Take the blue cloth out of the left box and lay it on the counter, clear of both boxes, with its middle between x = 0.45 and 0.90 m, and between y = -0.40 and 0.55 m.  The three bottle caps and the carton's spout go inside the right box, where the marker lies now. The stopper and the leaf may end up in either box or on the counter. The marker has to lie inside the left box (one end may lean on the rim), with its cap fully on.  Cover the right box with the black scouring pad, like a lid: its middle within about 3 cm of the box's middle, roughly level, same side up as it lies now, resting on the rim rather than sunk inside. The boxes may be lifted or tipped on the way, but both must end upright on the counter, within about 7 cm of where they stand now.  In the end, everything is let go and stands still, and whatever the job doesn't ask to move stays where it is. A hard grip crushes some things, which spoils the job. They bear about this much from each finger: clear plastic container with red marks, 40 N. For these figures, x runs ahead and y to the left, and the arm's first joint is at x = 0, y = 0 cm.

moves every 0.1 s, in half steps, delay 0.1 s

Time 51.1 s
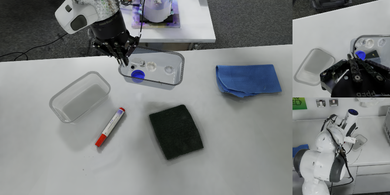C564 R487609332517598493597482483003e515509444

R392474465509486528497
R419492470509488522497
R416494468511486520497
R412492466511484522497
R398484462511482526497
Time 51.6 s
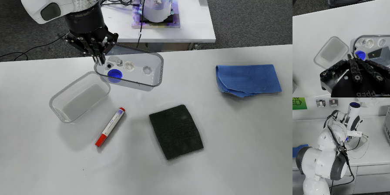C564 R473602327503600493599496488003e514510441

R417490470509484520497
R414490468509484522497
R410490466509484524497
R398488462509482528497
R416494468509484522497
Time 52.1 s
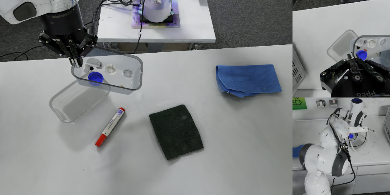C564 R460598323491599494600509496003e512511435

R412496464509484522497
R406496460509482526497
R394492455507482530497
R412498460507484524497
R410500458505484524497
